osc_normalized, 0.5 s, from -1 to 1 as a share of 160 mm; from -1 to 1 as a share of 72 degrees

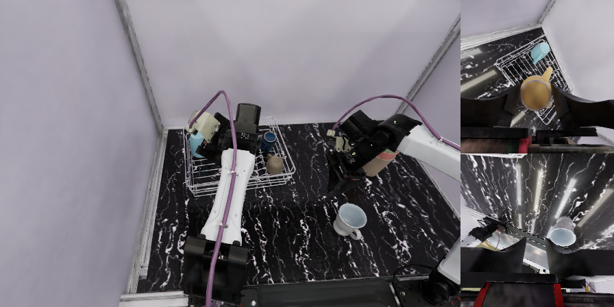R 269 -56 187, 3 36 -93, 17 -92 -35, 45. L 381 300 284, 65 52 -56, 76 -47 45, 72. Camera -115 290 836, 64 -3 -77, -5 -100 0

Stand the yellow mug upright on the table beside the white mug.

[0.312, 0.113, 0.187, 0.234, 0.328, -0.190, -0.04, -0.385, -0.654, -0.044, -0.231, -0.298, -0.141, 0.29]
